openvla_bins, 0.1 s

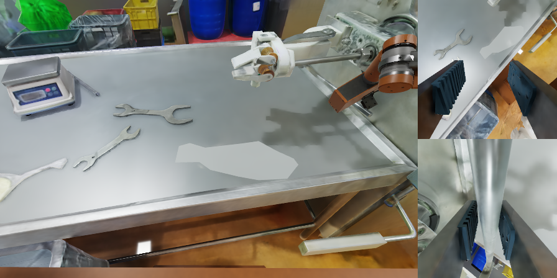R 452 -121 632, 35 17 92, -82 53 21, 20. L -166 -233 227, 28 38 88, 75 48 -45, 46. Base. Camera 567, 0 -68 -73

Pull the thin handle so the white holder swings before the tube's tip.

133 127 129 128 127 125 56 128 128 128 128 128 128 135 128 128 128
